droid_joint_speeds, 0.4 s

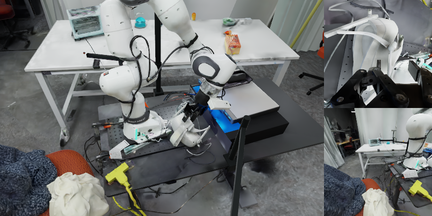R joints 104 -20 66 -156 9 119 -129, 247 -97 132, -48 -5 -87, -83 -28 47, 56. Camera -73 -768 888, 20 71 -68, 96 -27 0

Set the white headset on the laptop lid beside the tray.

[-0.02, 0.03, 0.00, -0.02, -0.01, 0.03, 0.01, 0.51]
